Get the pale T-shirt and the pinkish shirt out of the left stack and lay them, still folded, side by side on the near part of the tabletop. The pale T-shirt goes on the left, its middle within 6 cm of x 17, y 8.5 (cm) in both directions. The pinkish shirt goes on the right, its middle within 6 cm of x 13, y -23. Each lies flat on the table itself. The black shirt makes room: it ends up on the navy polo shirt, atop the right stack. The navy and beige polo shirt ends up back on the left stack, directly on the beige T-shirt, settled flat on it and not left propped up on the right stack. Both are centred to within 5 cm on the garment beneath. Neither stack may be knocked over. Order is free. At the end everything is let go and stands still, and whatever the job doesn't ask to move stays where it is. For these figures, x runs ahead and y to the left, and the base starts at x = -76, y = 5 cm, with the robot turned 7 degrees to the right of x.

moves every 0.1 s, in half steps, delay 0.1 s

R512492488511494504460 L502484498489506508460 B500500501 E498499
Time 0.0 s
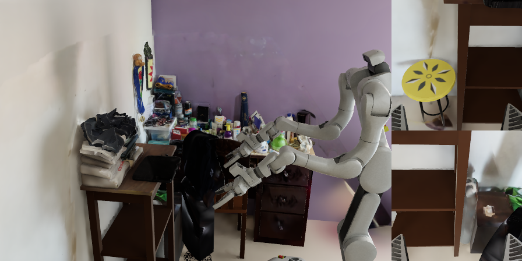C520 R544731754426565515516496599110e690671718 L521727636423563511514500599110e667670601 E500524

R520488474524488508460 L501470494480510515460
R540486459538478512470 L501452484464516528469
R552482449549472514495 L502438477453522536495
R562484443556470517500 L504434477450526539500
R563482441558470519500 L504432475448526539500
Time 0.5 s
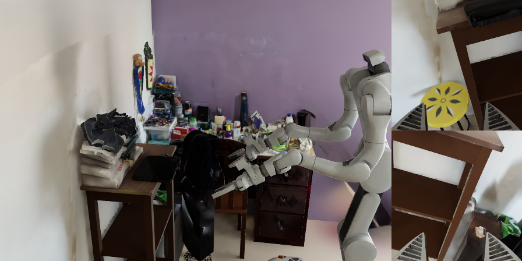C520 R551726743416550519500464593070e706672721 L521715635412546507525534591070e671669592 E500524

R565482437558468517500 L505430479448526539500
R563482437558468517500 L505428481448526539500
R561480437558468517500 L505428483448528539500
R560482435558468517500 L506430485448528539500
R561482437558468517500 L508434485448528539500
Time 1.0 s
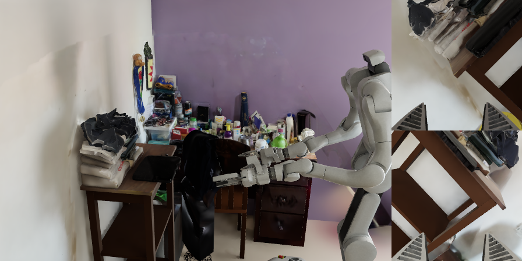C520 R567719724404524513487418556070e726669732 L522694630402515516521581555070e674660573 E500524

R559482438558468517500 L508436487448528539500
R557482438556468517500 L506438487447526537500
R555482440554470517500 L506440487449526537500
R547486452547476515500 L504448489457522532500
R539490463538480510500 L505456491464518526500
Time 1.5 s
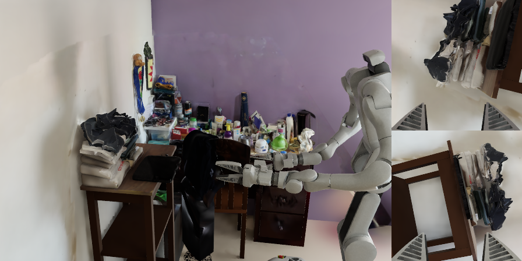C520 R578714710400508496491401515070e733665741 L523680627406496533502599517070e671650560 E500524

R528490475528486508500 L503464495475514518500
R521494482519490507500 L501476496482510513500
R513496492511494502500 L500486498489506508500
R506500499 L500494498494502503500
hold
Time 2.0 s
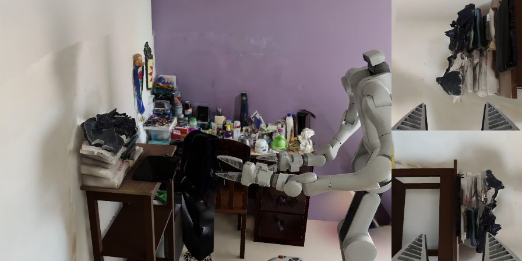C520 R582713705401505488495400499070e734664746 L523675627409492541493600504070e668644556 E500524

hold
B505501500
B510502500
B515502500
B519503500
B521504500
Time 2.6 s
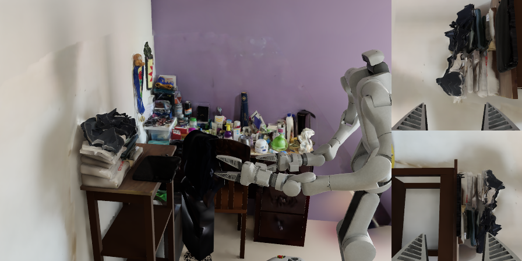C520 R581713706401505488495400499070e732663746 L521675627409492541492600503070e666644556 E500524

B521505500
B521505500
B521505500
B522505500
B522505500
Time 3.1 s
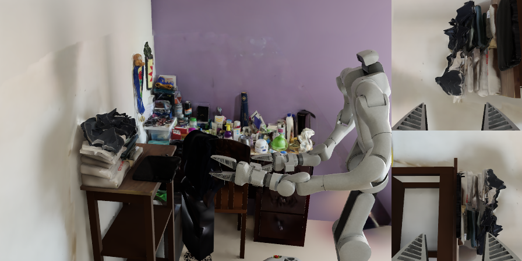C520 R575713706401506488495400499070e726663746 L515675627409492541492600503070e660644556 E500524

B522505500
B522505500
B522505500
B521505500
B521505500
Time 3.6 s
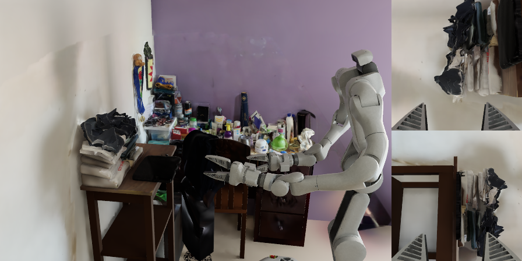C520 R568713706401506488495400499070e720663746 L508675627409492541492600503070e654644556 E500524

B521505500
B521505500
B522505500
B522504500
B522504500
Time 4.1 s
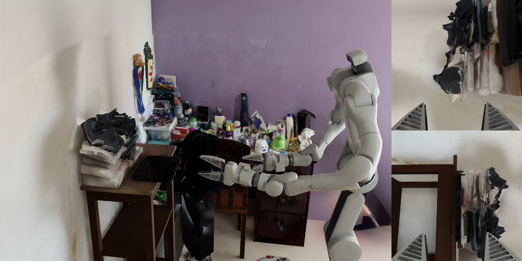C520 R562713706401506488495400499070e713663746 L502675627409492541492600503070e648644556 E500524

B522504499
B522505499
B521505500
B521505500
B521505500
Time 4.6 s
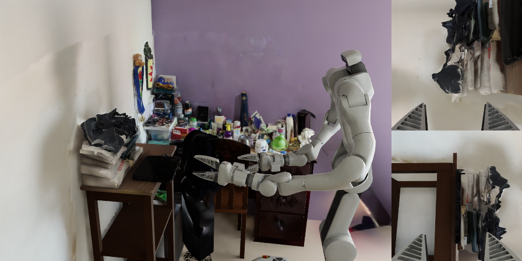C520 R556713706401506488495400499070e707663746 L496675627409492541492600503070e641644556 E500524

B521505500
B522505500
B522505500
B522505500
B522505500
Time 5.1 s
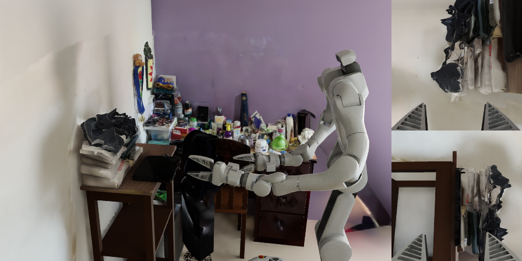C520 R550713706401506488495400499070e701663746 L490675627409492541492600503070e635644556 E500524

B522505500
B521505500
B521505500
B521505499
B521505499
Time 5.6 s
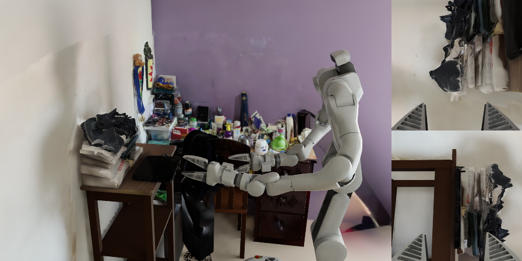C520 R543713706401506488495400499070e694663746 L483675627409492541492600503070e628644556 E500524

B522505500
B522505500
B522505500
B522505500
B522505500
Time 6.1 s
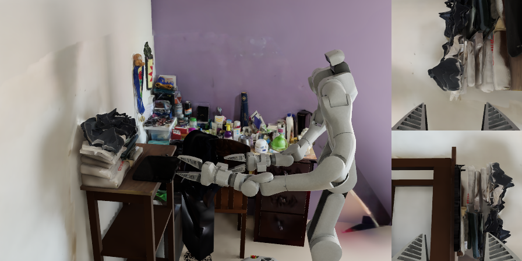C520 R537713706401506488495400499070e688663746 L477675627409492541492600503070e623644556 E500524

B521505500
B521505500
B521505500
B521505500
B522505500
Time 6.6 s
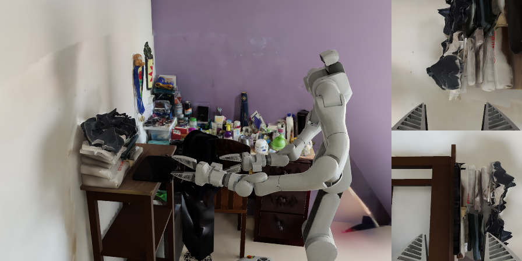C520 R531713706401506488495400499070e682663746 L471675627409492541492600503070e616644556 E500524

B522504500
B522504500
B522504500
B522505499
B521505499
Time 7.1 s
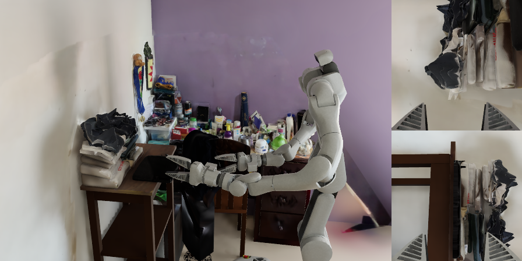C520 R525713706401506488495400499070e676663746 L465675627409492541492600503070e610644556 E500524

B521505500
B521505500
B521505500
B522505500
B522505500
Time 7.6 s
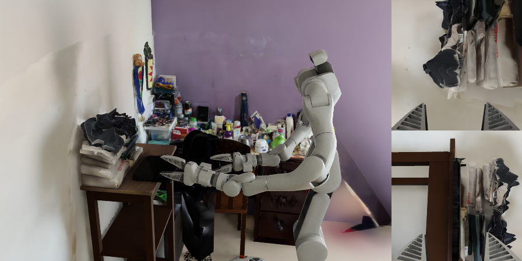C520 R519713706401506488495400499070e670663746 L459675627409492541492600503070e604644556 E500524

B522505500
B522505500
B522505500
B521505500
B521505500
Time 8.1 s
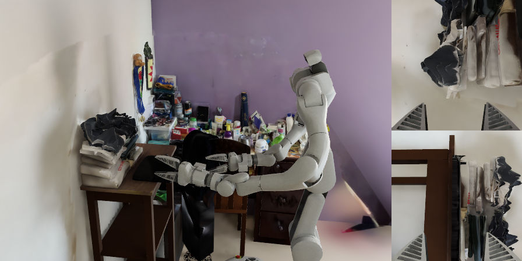C520 R512713706401506488495400499070e663663746 L452675627409492541492600503070e597644556 E500524

B521505500
B521505500
B522505500
B522505500
B522505499
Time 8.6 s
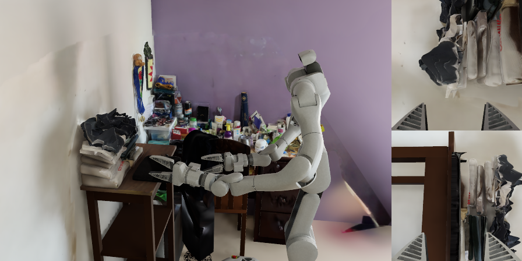C520 R506713706401506488495400499070e657663746 L446675627409492541492600503070e592644556 E500524

B522505499
B522505500
B521505500
B521505500
B521505500
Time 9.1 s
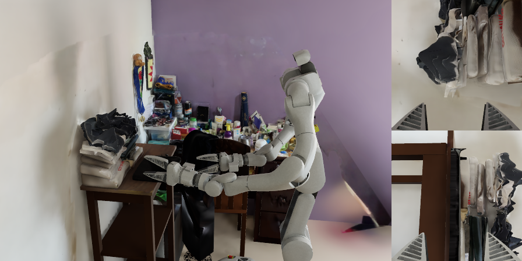C520 R500713706401506488495400499070e651663746 L440675627409492541492600503070e585644555 E500524

B521505500
B522505500
B522505499
B522504500
B522504500
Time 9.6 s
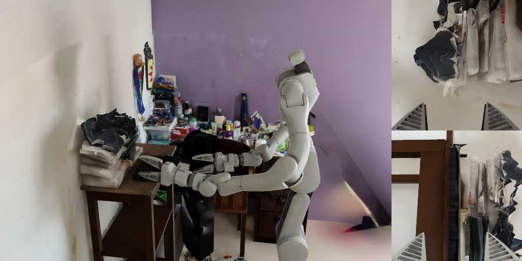C520 R493713706401506488495400499070e644663746 L433675627409492541492600503070e578644555 E500524

B522504499
B522505499
B521505500
B521505500
B521505499
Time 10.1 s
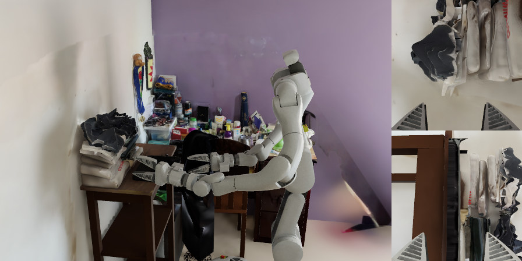C520 R487713706401506488495400499070e639663746 L427675627409492541492600503070e573644556 E500524

B516504500
B512503500
B507502500
hold
hold
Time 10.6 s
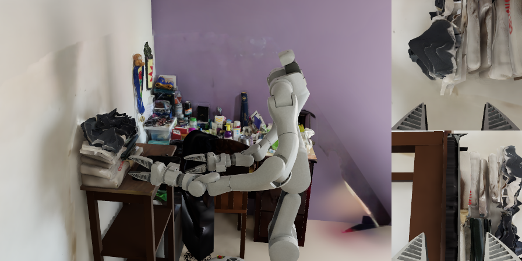C520 R484713706401506488495400499070e634664745 L424675627409492541492600503070e569644556 E500524

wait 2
R481508495
R463516488500502502500
R449510486
R445500485
R450496490
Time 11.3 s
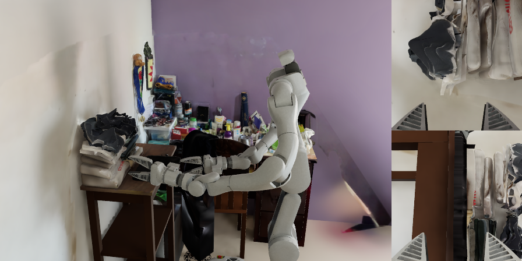C520 R476716704401505490495400499070e630667742 L424675627409492541492600503070e569644556 E500524

R458494491
R477494494
R489496496
R497500496
R497498496
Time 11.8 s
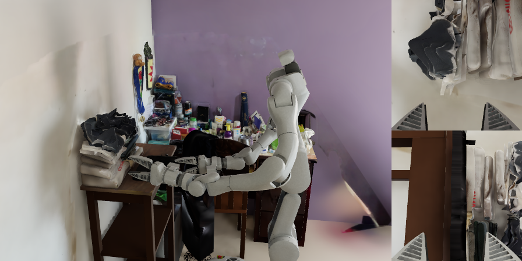C520 R471716704401505490495400498070e625669740 L424675627409492541492600503070e569644556 E500524

R497498496
R497498496
R497498496
hold
hold
R500500500500500500460
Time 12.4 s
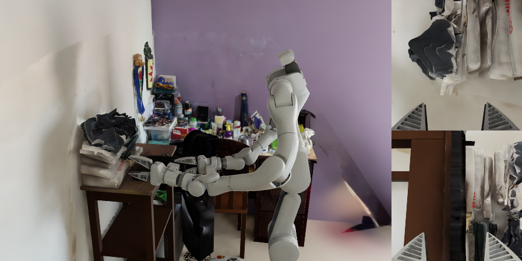C520 R471716703401505489495400499070e625669740 L424675627409492541492600503070e569644556 E500524

R500500500500500500460
R500498500500500500460
R500498500498500500474
R500498500500500500483
R500500500500500500491
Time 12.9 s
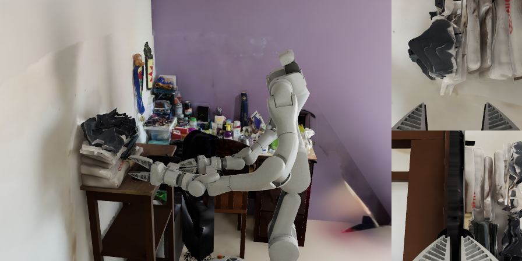C520 R471716703401505489495400499010e625669740 L424675627409492541492600503070e569644556 E500524

R500500500500500500491
R502500500500500500491
hold
R500500500
R500500500
R502498500
R503474504499500506491
R505448507498500514491
R506428521499500518491
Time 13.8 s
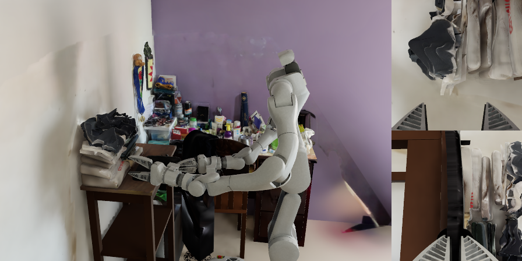C520 R471711704401501489499400500010e625668742 L424675627409492541492600503070e569644556 E500524

R503420530499500516491
R500404549498500514491
R500392563498500512492
R500388571500500510492
R500388571500498510492
